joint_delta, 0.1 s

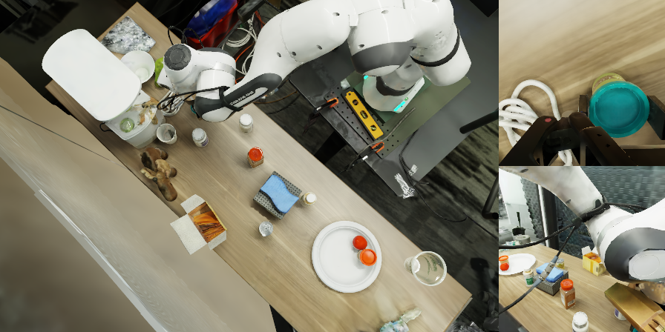R joints -10 34 -23 -105 17 135 -26, 552 -331 49, -1 0 -100, 28 96 0, 50. Camera 677 96 1165, -12 -15 -98, -78 62 0

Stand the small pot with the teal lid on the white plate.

R500500500500500500502460
